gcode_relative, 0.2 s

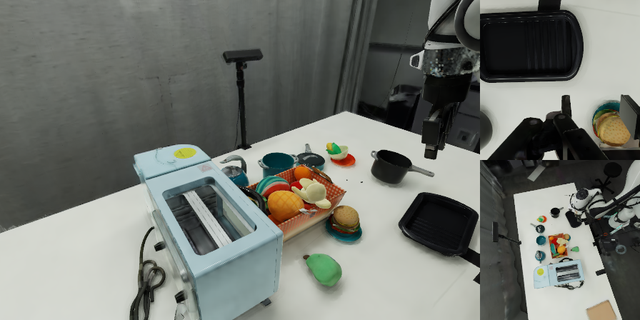R 449 -90 281, -15 -7 -99, -12 99 -6, 49. Camera 287 555 571, 70 -50 -51, -59 -81 -2

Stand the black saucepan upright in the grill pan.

G91 G1 X11.1 Y-15.6 Z-10.6 A0.3 B-0.7 C0.3 S48.9
